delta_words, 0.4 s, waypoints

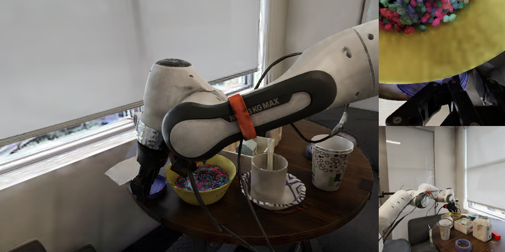R -143 385 498, -32 94 10, -29 0 -96, 26. Camera 401, -3 38 92, 100 7 0

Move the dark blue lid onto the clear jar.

R left 1 up 2 tipleft 1 close 26
